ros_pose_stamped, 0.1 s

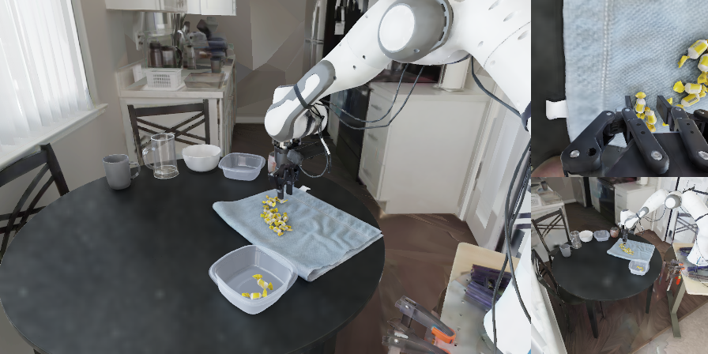R 642 -281 46, -2 0 -100, 18 98 0, 38. Camera 152 589 550, 50 -76 -41, -83 -55 2
pose: {position: {x: 0.6420, y: -0.2813, z: 0.0458}, orientation: {x: -0.091, y: -0.996, z: 0.001, w: 0.012}}
gripper: {position: 0.0384}

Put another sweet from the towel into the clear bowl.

pose: {position: {x: 0.6491, y: -0.2824, z: 0.0264}, orientation: {x: -0.099, y: -0.995, z: 0.003, w: 0.002}}
gripper: {position: 0.0382}
